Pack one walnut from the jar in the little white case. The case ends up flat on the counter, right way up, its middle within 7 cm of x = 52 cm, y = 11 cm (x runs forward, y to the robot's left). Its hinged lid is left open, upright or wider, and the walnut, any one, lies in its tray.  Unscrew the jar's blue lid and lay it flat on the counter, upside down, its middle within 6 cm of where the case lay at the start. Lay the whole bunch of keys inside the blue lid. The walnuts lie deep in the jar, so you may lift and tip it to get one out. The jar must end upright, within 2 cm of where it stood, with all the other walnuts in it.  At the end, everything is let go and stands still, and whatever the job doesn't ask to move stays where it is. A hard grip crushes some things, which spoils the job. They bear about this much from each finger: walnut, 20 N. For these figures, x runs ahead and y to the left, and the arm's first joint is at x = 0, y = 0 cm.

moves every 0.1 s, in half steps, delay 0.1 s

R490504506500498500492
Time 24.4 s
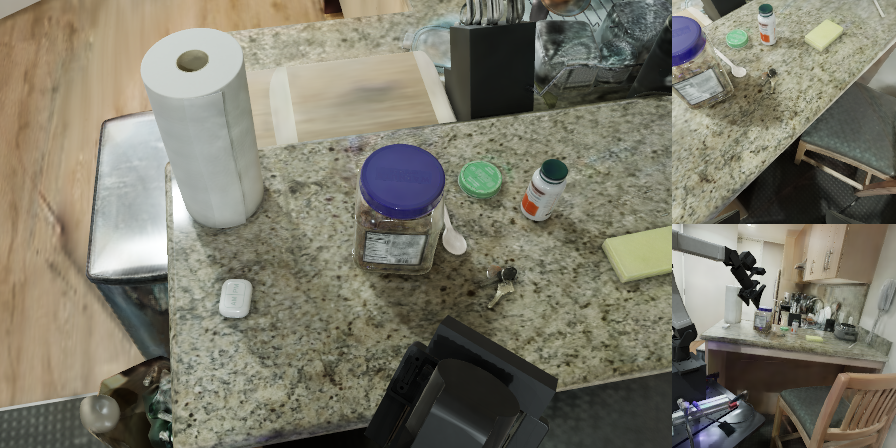C556 R526650292540569561583501445074

R481508514498494499492
R452520533497486501500
R425532550496478500500
R392554568492470502500
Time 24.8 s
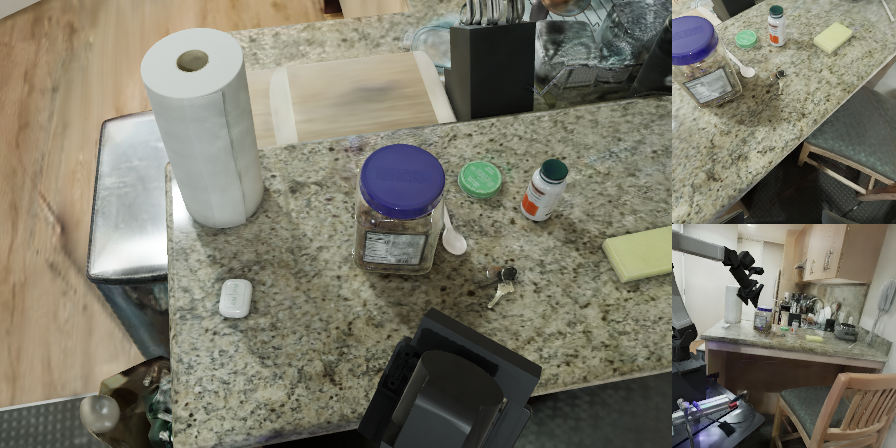C556 R520649297535568565588501452066

R374574577486464504500
R363594580479462505500
R362604582477462504500
R364604578476462503500
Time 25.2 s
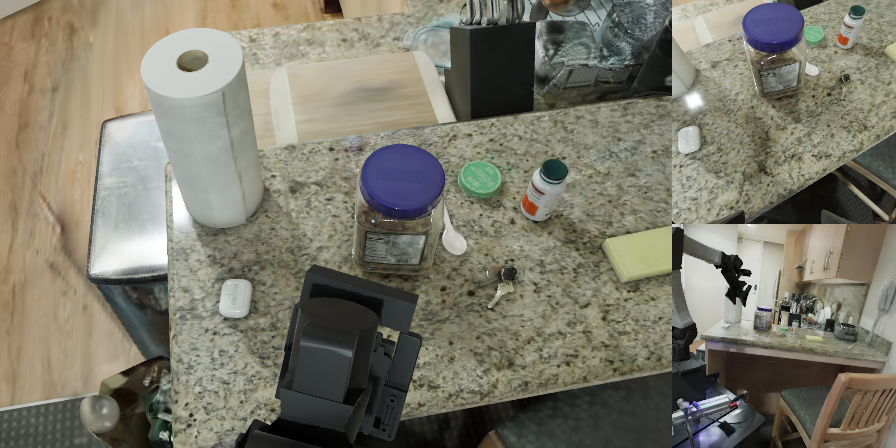C556 R496657310516571568597501476066

R365596579478462502500
R377586583484468500500
R385570594491472500500
R410564597497486501500
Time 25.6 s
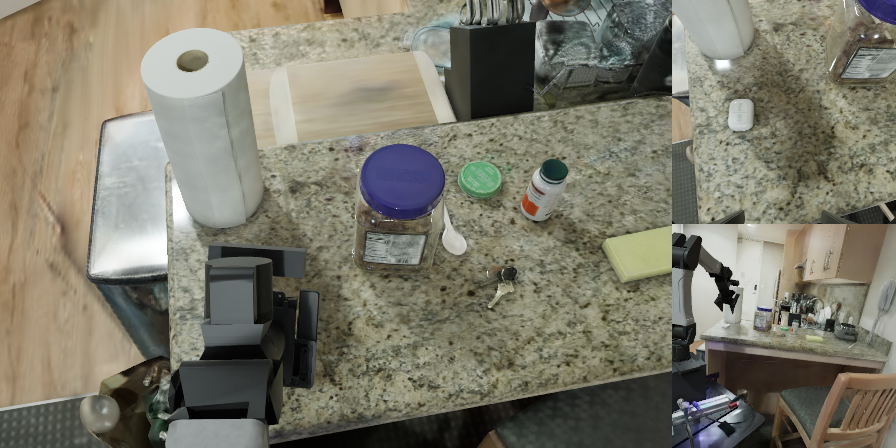C556 R474671322501579562600500498066

R433568598499498502500
R454576591497510501500
R466580586496516498500
R475570566495514497500
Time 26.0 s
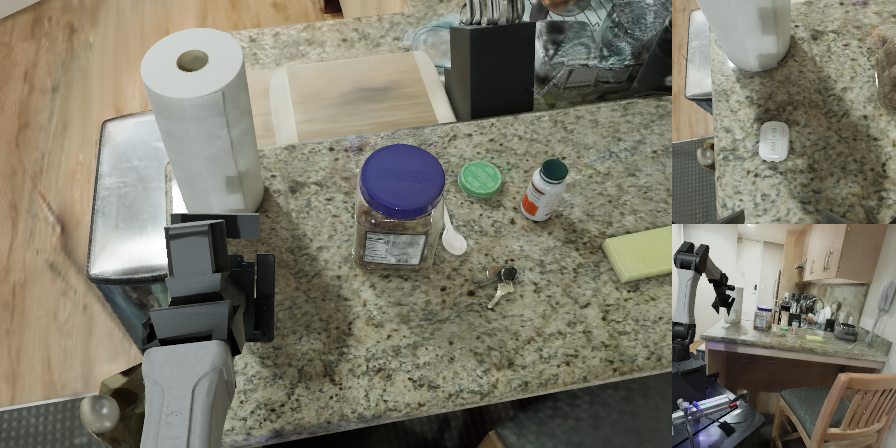C556 R465680337499579562600502499066

R481558547495510497500
R492540523497508496500
R496528511497506496500
R498526504496504495500
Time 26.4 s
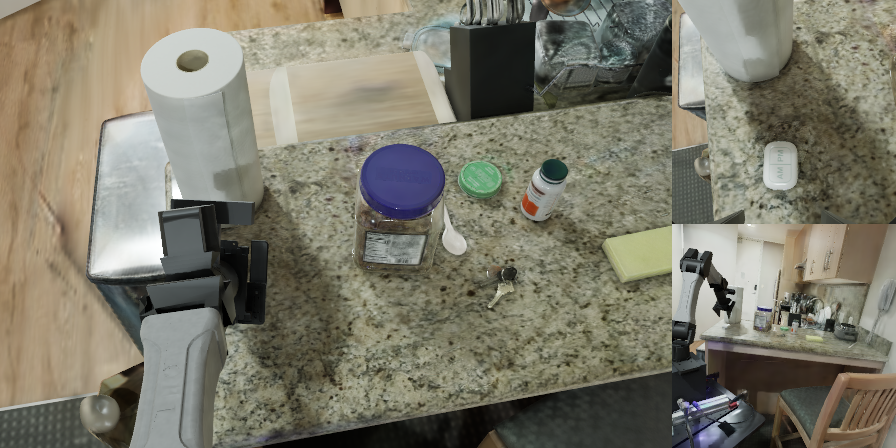C556 R463684343501578562600502496066

R497528501495502497500
R496528500495502497500
R496530498495502497500
R496528498495502497500
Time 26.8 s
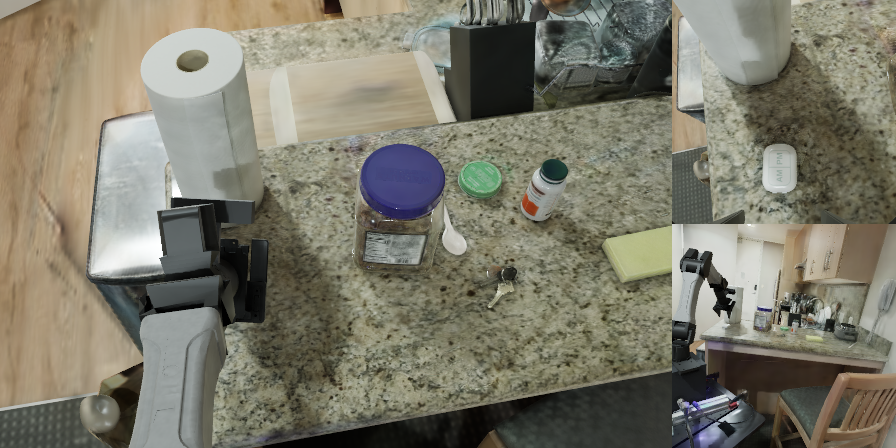C556 R463684343502579562600501495066

R499520497
R501510498
hold
hold
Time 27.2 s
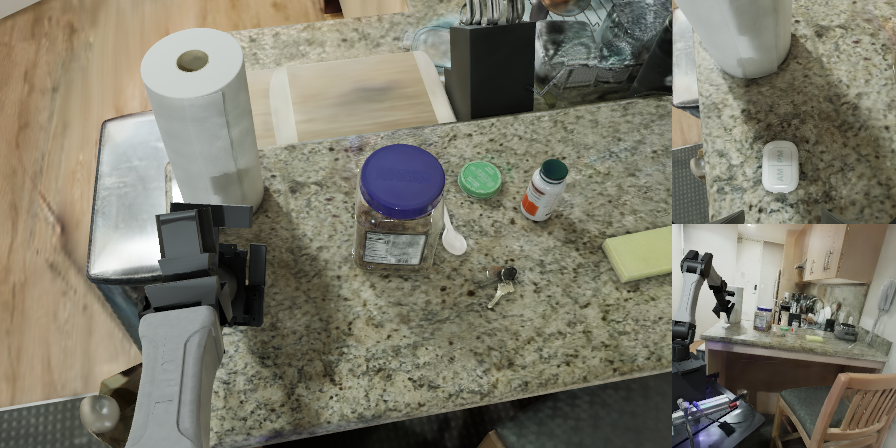C556 R462687343503580560600500495066

hold
R499508511
R499514522
R496524541
R494530556
R496530553
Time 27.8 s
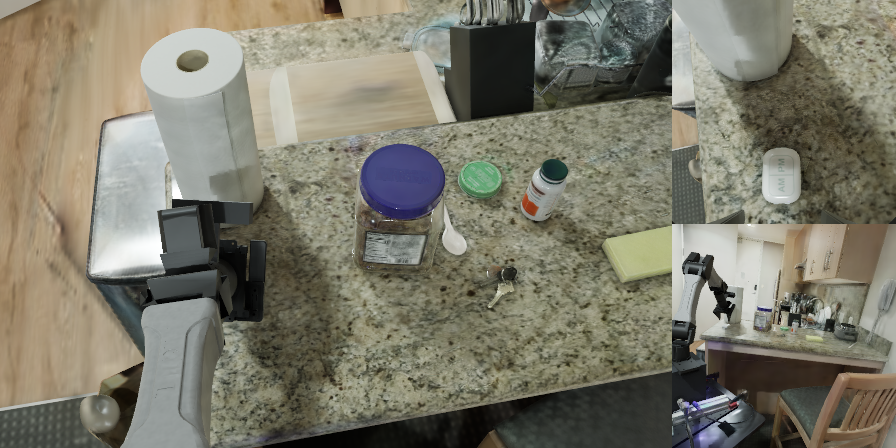C556 R461691348503580560600500495066

R499530543502498501500
R503528524
R504528518
R505524512
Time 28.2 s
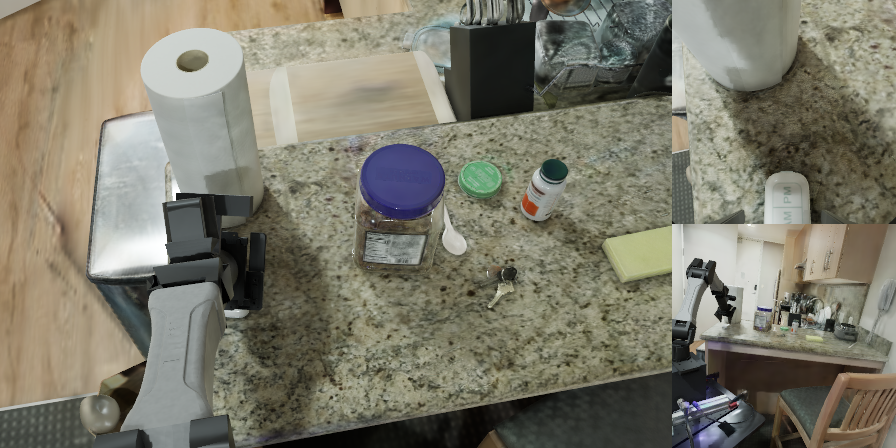C556 R461696353503580560600500495066

R504522509
R504522505
R505528498
R507532492
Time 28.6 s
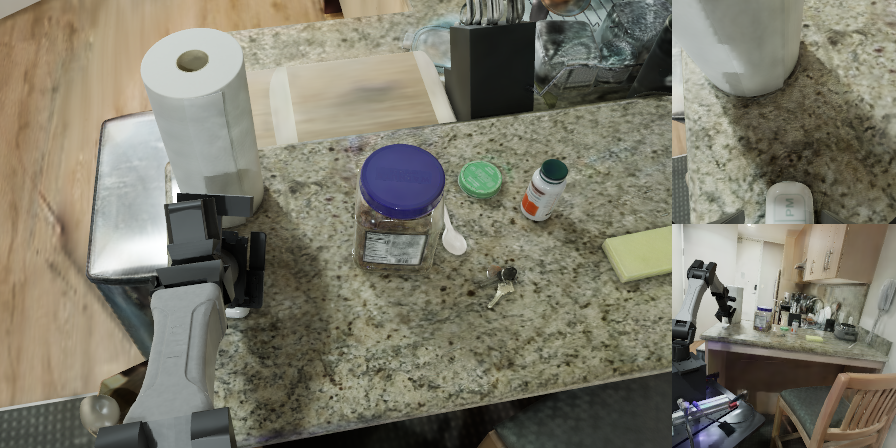C556 R460697355503578562600501495066

R508538486494498499500
R507536483491498500500
R508530486491498500500
R508526486494498499495
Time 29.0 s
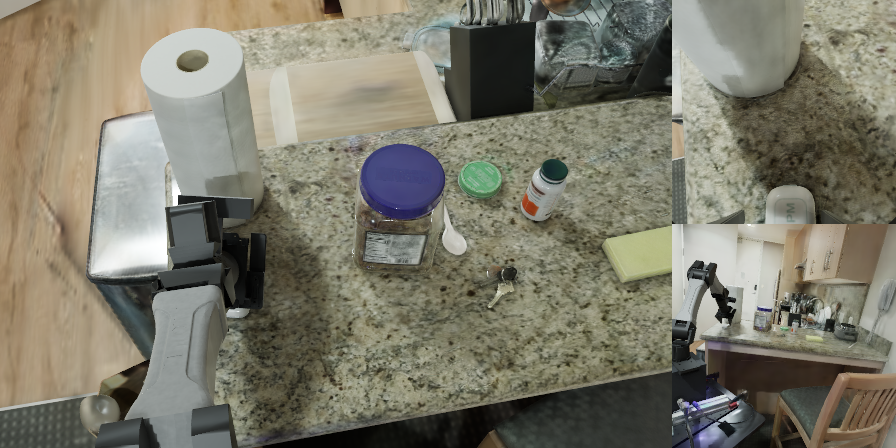C556 R460699355503578562600501495066

R508522486494498499495
R508520486494498499495
R508520486494498499495
R505518487494498499495
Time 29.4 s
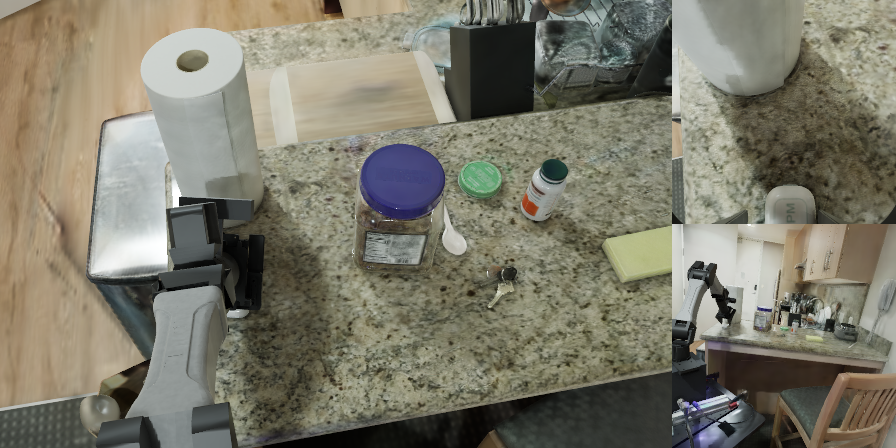C556 R460700355503579562600500495052

R503514490496498500495
R503508495497498501495
R502504496497498501495
R503502499499498502495
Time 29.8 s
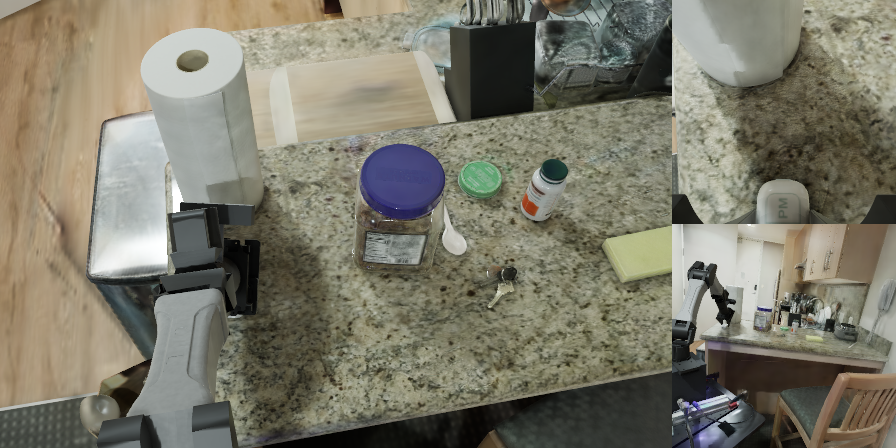C556 R460702354503580561600500495049

R503502499500500500495
R503502499500500500495
R503502499500500500495
R501502498499500502495
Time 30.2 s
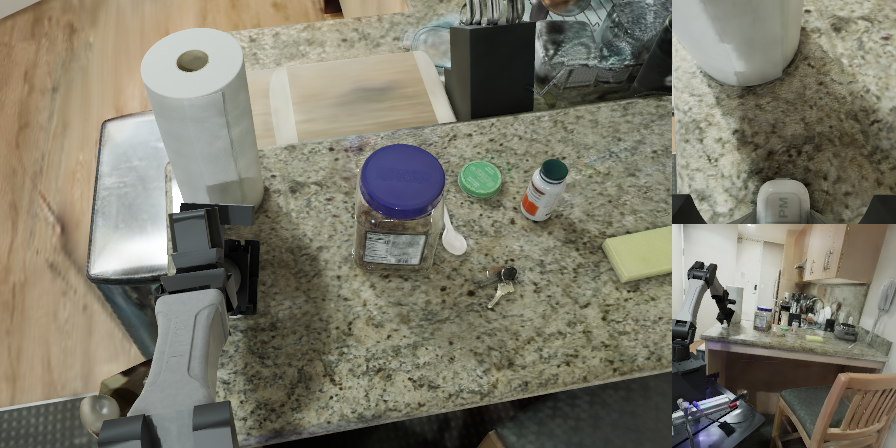C556 R461702354503579561600500495043

R501500498499500502508
hold
hold
hold
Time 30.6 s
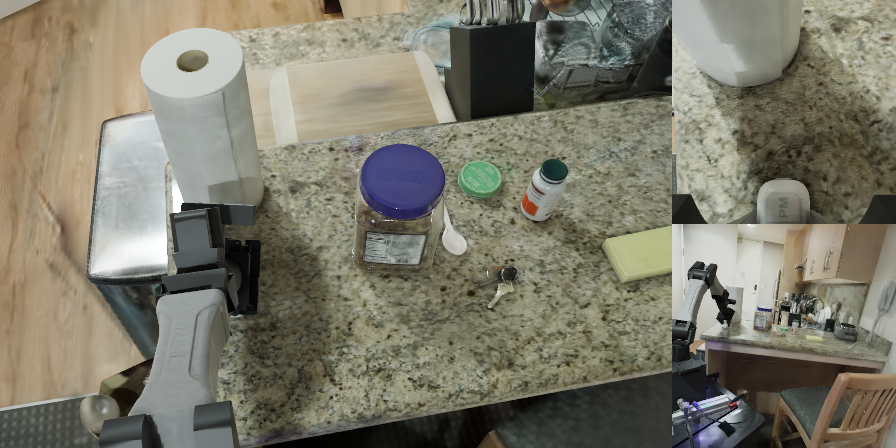C556 R461702354503579561600500495043

R501492489496500498500
R502482480
R504456472
R506430464
R531420444500502500500
R553408433504504500500
R581408423509506500500
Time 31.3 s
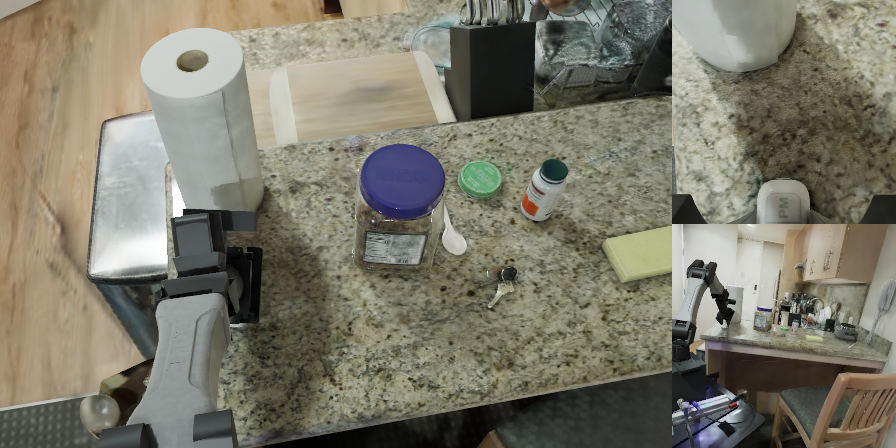C556 R464700345504583556600499495043

R594410428513508501500
R603428433515510501500
R601440444515510501500
R605454462518512501500
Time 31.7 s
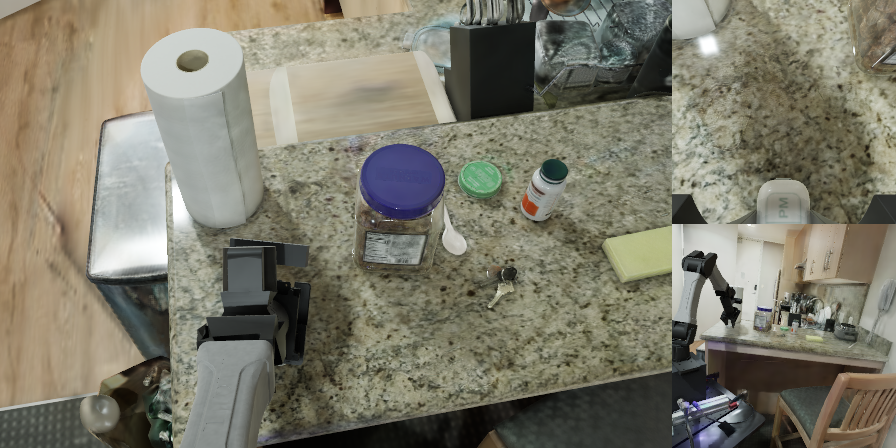C556 R483695330509584553599499486043

R609462476521512500500
R608468486522514498500
R607472492520514497500
R579470505521510495500
